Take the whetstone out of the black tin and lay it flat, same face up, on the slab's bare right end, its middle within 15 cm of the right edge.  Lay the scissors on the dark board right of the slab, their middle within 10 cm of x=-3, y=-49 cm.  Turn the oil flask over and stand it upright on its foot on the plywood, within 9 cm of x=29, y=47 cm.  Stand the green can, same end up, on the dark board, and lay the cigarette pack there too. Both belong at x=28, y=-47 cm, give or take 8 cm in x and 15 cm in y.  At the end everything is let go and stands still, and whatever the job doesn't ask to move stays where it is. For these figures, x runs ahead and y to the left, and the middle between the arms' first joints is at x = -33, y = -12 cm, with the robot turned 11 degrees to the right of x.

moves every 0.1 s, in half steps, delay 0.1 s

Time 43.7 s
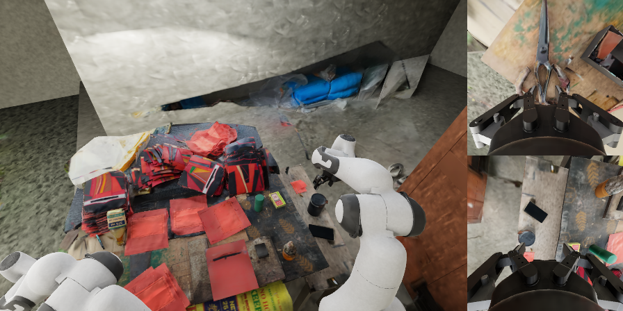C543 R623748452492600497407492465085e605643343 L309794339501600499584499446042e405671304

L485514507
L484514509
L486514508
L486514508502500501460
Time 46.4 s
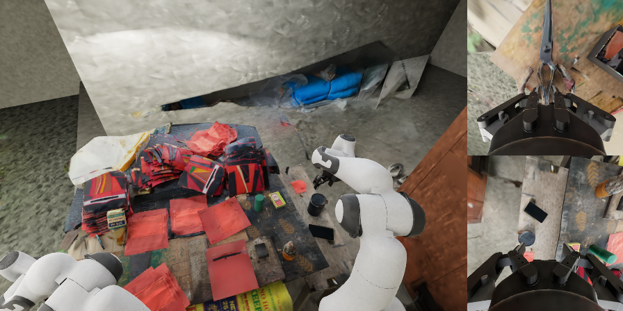C543 R623748452492600497407492465085e605643343 L306790342499600501584502446025e405671303

L608326513495512496490
L664374524493518497490
L705418529493520497490
L730454530493520497490
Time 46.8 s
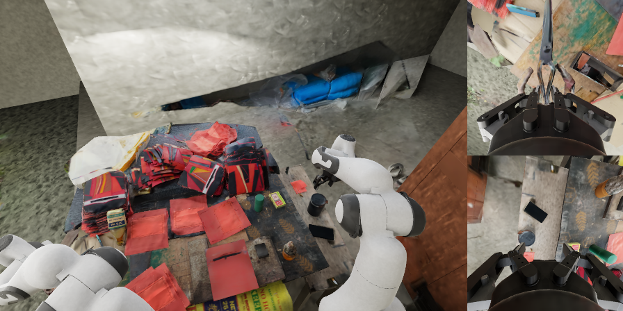C543 R623748452492600497407492465085e605643343 L318769349500600502579502439025e416657301

L735468529494520498490
L731472528496520500490
L726468526497520503490
L720464524498518506490
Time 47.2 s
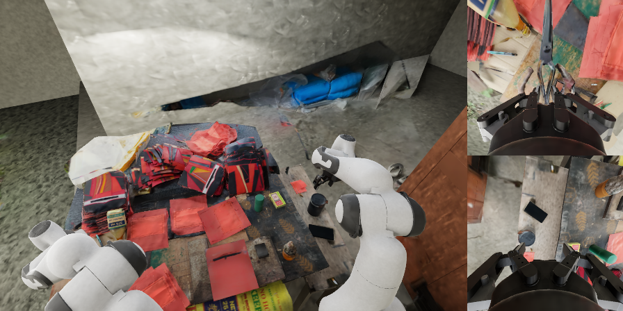C543 R623748452492600497407492465085e605643343 L348768360502600501571499429025e430646300

L718464523498518506490
L715464524498518506490
L712466523500520504490
L707468523500520506490
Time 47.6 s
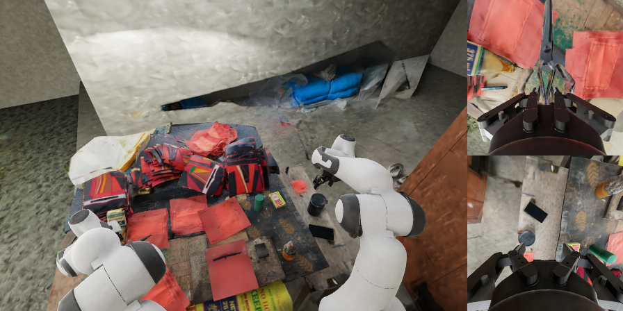C543 R623748452492600497407492465085e605643343 L378766370503600500562498421025e443639296

L704470522500520506490
L701470523500518506490
L697472523500518506490
L692472524500518506490
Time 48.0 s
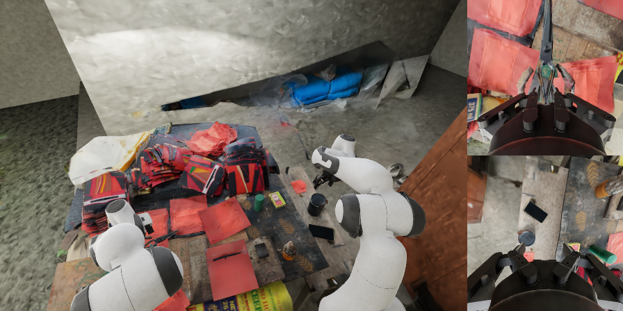C543 R623748452492600497407492465085e605643343 L408764379503600500551498414025e452635293

L688474522500520506490
L686476524499520508490
L683476525499518508490
L681478526499518508490
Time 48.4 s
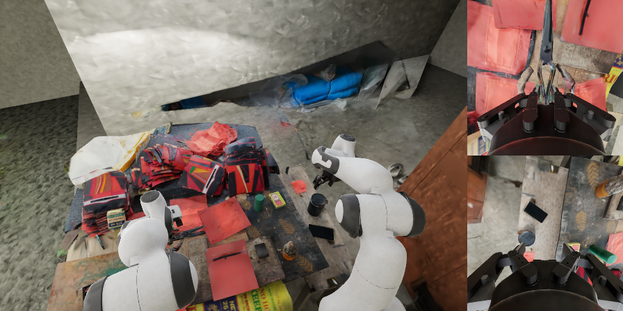C543 R623748452492600497407492465085e605643343 L437762388503600500540499408025e459634292

L677478529499518508490
L673476534500518506490
L669478541500518506490
L667482544497518507490
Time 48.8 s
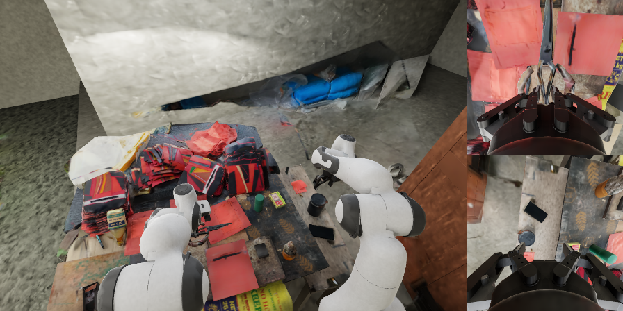C543 R623748452492600497407492465085e605643343 L463760395503600502530501405025e464634294

L668488547495518507490
L669490551495520507490
L670492554495520507490
L669492556495518509490
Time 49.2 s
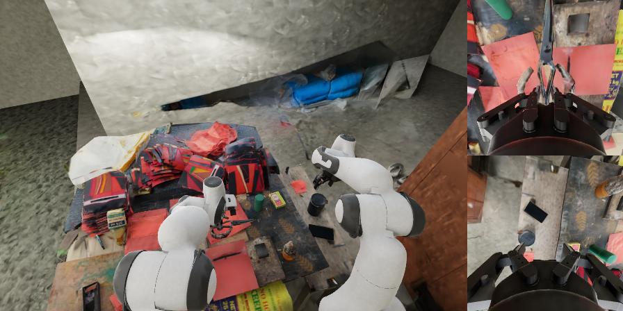C543 R623748452492600497407492465085e605643343 L495757404504600502516502401025e468638302

L669490558495518509490
L670492560495522509490
L672494561497524507490
L674500555497534507490
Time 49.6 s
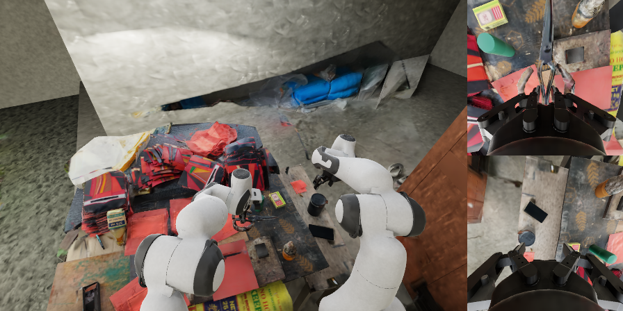C543 R623748452492600497407492465085e605643343 L522756412504600501503501400025e474645313

L677506552498542510490
L677512542498556510490
L677516535499570508490
L666522525499580508490
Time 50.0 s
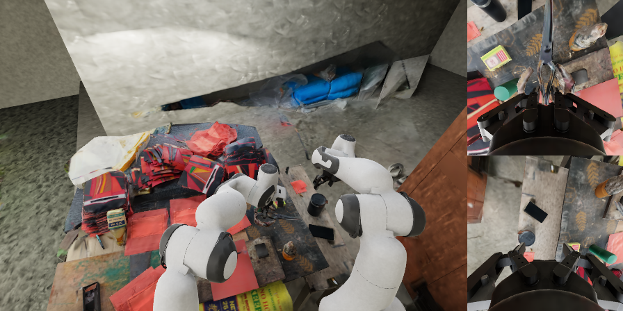C543 R623748452492600497407492465085e605643343 L550758418503600500477501403025e483656324

L653524520499584508490
L638538514501584509490
L631550511502584507490
L596574507502572507490
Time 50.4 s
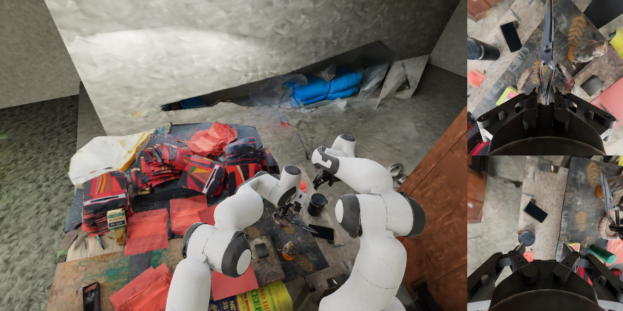C543 R623748452492600497407492465085e605643343 L573764419503600499439501421025e493670332

L564592501502560507490
L530600499502544507490
L511598498504536506490
L508578501505526504490
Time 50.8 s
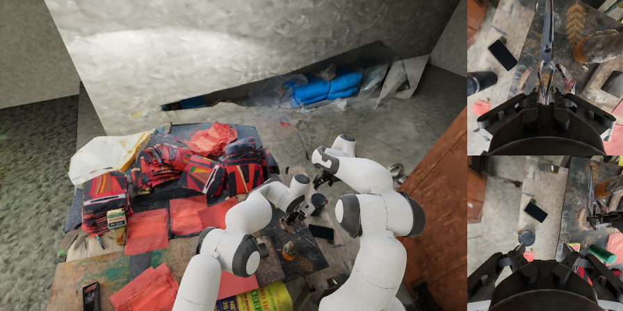C543 R623748452492600497407492465085e605643343 L580781417502600497421499439025e500682336

L508558501507522505490
L507534503507516505490
L507516505507512503490
L509508505509508504490
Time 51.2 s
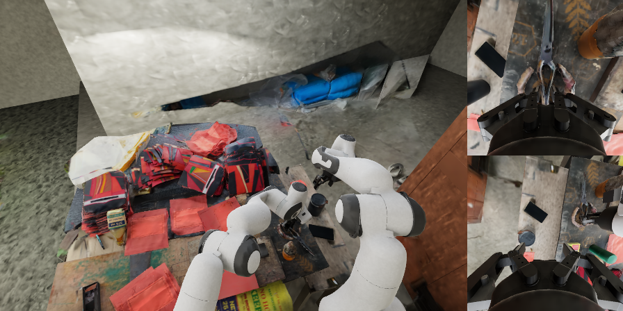C543 R623748452492600497407492465085e605643343 L580792417502600496417499444025e500688338

L506504507509506505490
L507504505509506505490
L505504504509506505490
L505504504509506505490
L505504504509506505490
L505504504509506505490
L505504504509506505490
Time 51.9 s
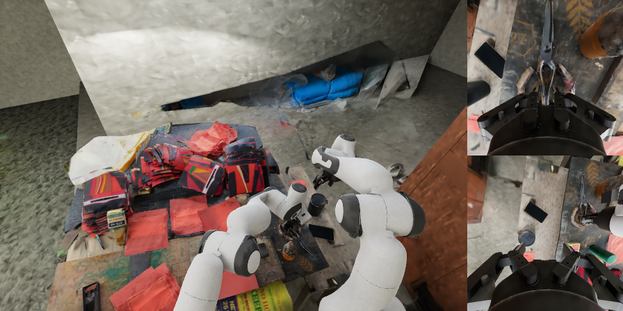C543 R623748452492600497407492465085e605643343 L581792417502600497417500445025e500688338

L505504504507506505519
L505504504505504504519
L505504504505504504519
L504502501505504504511
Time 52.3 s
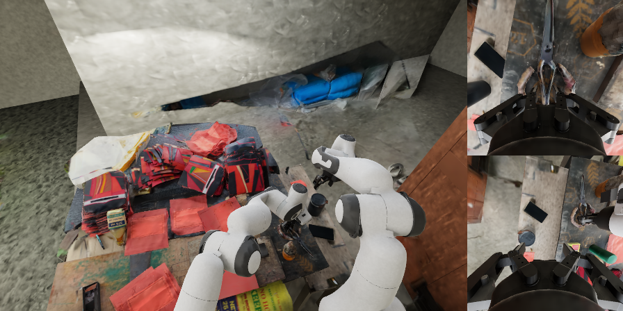C543 R623748452492600497407492465085e605643343 L581792417502600498416500446041e501689338

L503500499505502504500
hold
hold
hold
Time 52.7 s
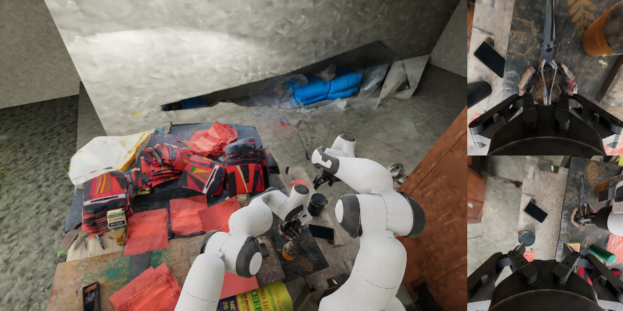C543 R623748452492600497407492465085e605643343 L582793418500600500415500447044e502688338

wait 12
L499464497
L499428497
L483378494498494499500
L467334485496488499500
L408348465492468493500
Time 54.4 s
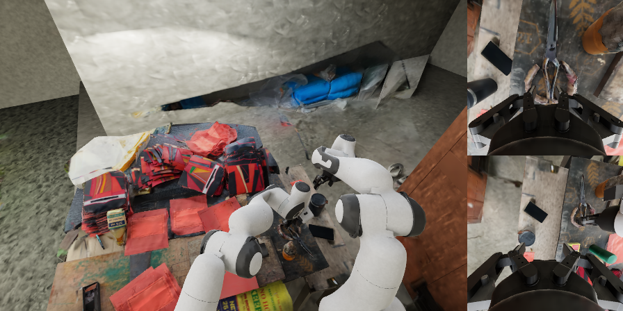C543 R623748452492600497407492465085e605643343 L582785420502600502416503446044e500685337

L354380445487450489500
L306424426484436485500
L282456415485428484500
L277470405485424484500
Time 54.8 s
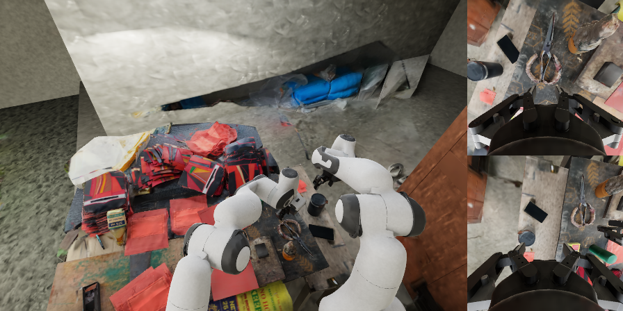C543 R623748452492600497407492465085e605643343 L564767421512599500433508427044e487666331

L281470395485424484500
L289466392487424484500
L295464392487422484500
L299464394489422485500
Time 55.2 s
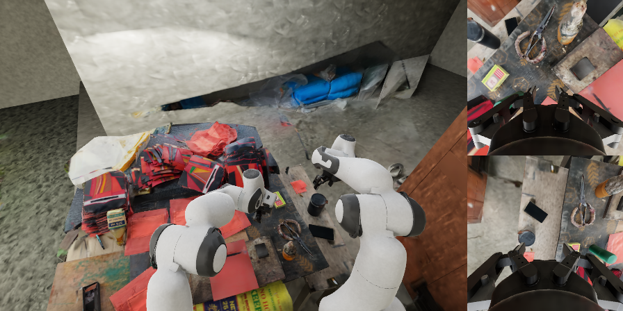C543 R623748452492600497407492465085e605643343 L537764416522598500460509409044e472652322

L300466396489422485500
L300468401490426486500
L303470404491428484500
L306476409491430484500
